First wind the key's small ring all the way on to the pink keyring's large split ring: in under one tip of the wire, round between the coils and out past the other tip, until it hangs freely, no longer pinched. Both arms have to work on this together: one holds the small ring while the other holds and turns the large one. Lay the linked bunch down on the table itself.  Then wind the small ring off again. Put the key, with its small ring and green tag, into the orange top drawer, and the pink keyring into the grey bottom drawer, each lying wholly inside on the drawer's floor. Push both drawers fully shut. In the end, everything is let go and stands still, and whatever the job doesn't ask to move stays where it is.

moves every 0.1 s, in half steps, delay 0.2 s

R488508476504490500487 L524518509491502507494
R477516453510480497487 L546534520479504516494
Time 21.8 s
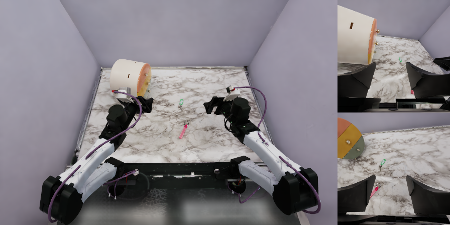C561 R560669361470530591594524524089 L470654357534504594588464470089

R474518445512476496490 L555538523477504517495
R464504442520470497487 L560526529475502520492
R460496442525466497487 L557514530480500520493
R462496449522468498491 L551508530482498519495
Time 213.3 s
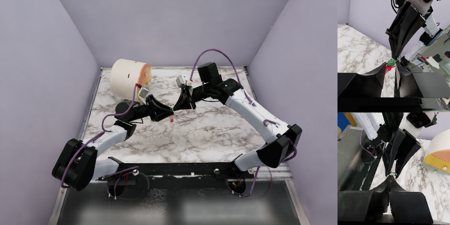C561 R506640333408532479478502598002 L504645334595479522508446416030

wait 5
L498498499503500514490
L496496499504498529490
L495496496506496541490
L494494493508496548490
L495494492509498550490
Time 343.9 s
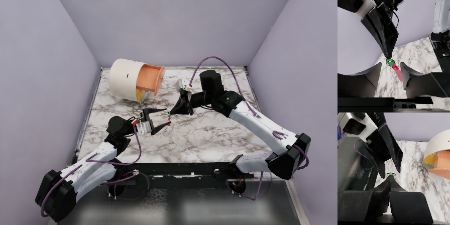C561 R502639328405527487487502599002 L500644325596479521528547417056

L497504501
hold
hold
hold
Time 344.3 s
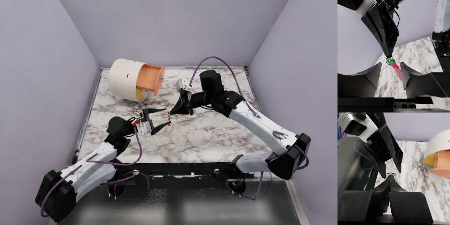C561 R502639328405527487488502599002 L499644325595479522529547417056

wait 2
L503502499500510500500
L503502499500518500500
L503500499498526499500
L504496495498532499500
L508482486503528497500
L513474482506522496500
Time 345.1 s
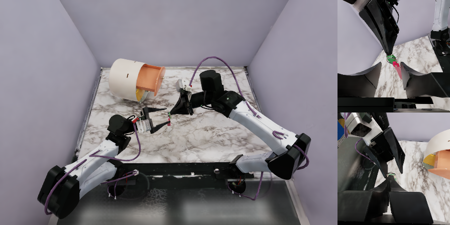C561 R502639328405527487488502599002 L499647327596481518525545414056

L513466483508514495490
L511466489508510495490
L508470495506506496483
L508474495505506498489
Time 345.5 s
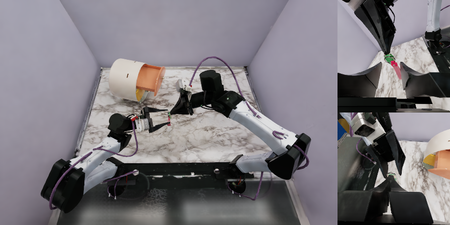C561 R502639328405528487488502599002 L499647326597481511519545413051

L508476497503506497493
L506476496503506497500
L505482498
L503492497
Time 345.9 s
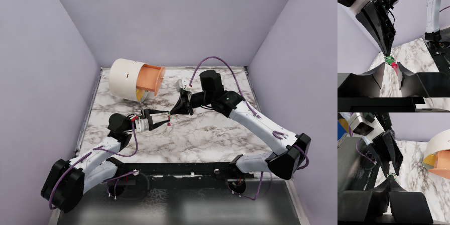C561 R502639328405528487488502599002 L500646326597480510519546413037

L503498499500502500493
L501500498500500500493
L500498500500500500495
hold
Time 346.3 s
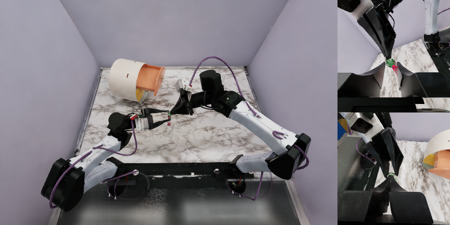C561 R502639328405528487488502599002 L500644326597479508517546413033

hold
hold
L499500502500500500485
L499500502500500500485
L499500502500500500486
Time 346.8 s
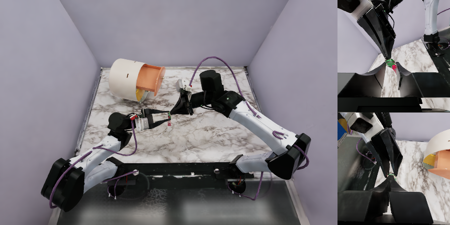C561 R502639328405528487488502599002 L501644326597479508517546413030

L499500502500498500486
L499500502500498500486
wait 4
L499498502495496513490
L499496502491492524490
L497494501485490535490
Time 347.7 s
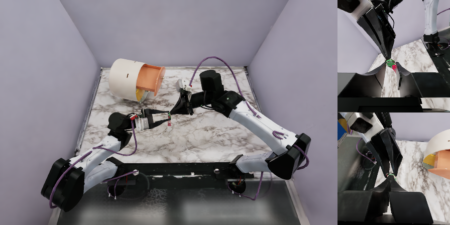C561 R502639328405528488488502599002 L501644326598480508517546413030

L498498499484488541490
R499502497 L500514504479484545490
L500514504480484546490
L499514504476482540490
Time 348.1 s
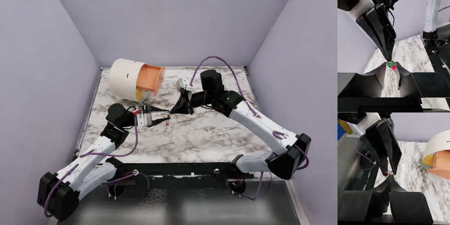C561 R503639329404527488488501599002 L501641326599494512513541410030

R500502496 L497512501472482534490
R499502497 L496512505468484528490
L495512507464486527490
L495512509462486526490
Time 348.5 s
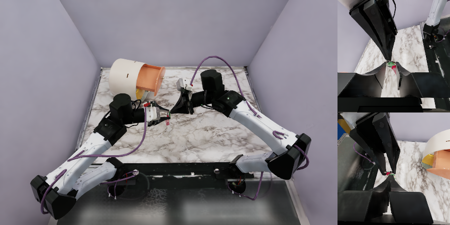C561 R503639329404527488488501599002 L501640325597515519514532406030

L493510506460486526490
L495510502471490519490
L496508500483494511490
L496508499492496503490
